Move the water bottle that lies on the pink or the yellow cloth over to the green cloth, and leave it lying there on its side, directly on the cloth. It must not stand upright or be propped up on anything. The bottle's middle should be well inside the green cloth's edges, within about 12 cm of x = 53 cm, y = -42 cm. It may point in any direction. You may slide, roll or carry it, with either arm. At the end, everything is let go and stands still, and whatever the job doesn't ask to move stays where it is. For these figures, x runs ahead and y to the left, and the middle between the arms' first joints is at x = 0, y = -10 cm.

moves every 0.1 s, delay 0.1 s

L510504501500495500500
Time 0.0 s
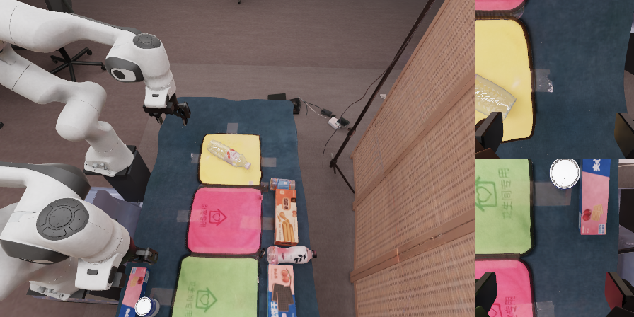C557 R431682287500600502400500507085e313599294 L439684410500600500400500507085e321598419

L519508503500491500500
L537517505500484501500
L548521505500478501500
L556527506500475500500
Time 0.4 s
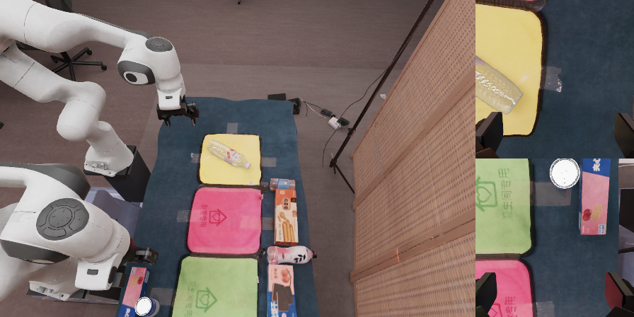C557 R431682287500600502400500507085e313599294 L449688412500600500401500488085e333594417

L556530506500473500500
L553534506500473500500
L552537505500473500500
L548541505500474500500
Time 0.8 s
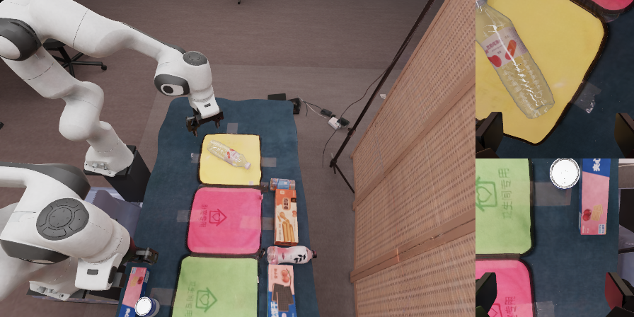C557 R431682287500600502400500507085e313599294 L471702414500600500414500450085e361591416

L543544506500474501500
L532540505500478501500
L524535503501482500500
L513524502501487500500
